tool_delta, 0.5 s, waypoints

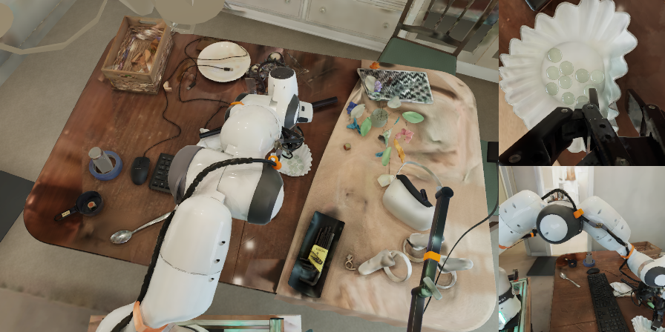R 137 1087 624, 12 98 -14, -61 19 77, 30. Camera 1130, 1 89 45, 100 -1 0

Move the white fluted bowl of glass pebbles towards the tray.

R509490414500500500501
